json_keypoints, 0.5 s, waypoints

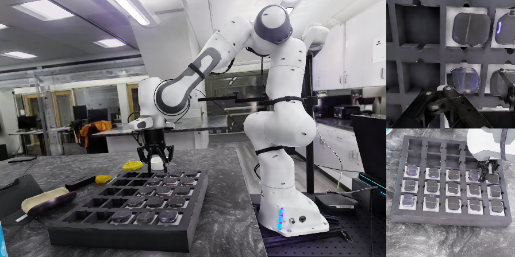R 434 -34 95, 1 0 -100, -100 5 -1, 56. Camera 197 733 349, 11 -99 -13, -99 -10 -8
{"arm": {"points": [432.7, -33.7, 215.2, 471.9, -36.2, 95.5, 395.7, -32.2, 94.8]}}

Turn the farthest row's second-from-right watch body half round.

{"arm": {"points": [447.6, -16.4, 187.5, 485.8, -19.7, 67.7, 409.9, -13.3, 67.4]}}
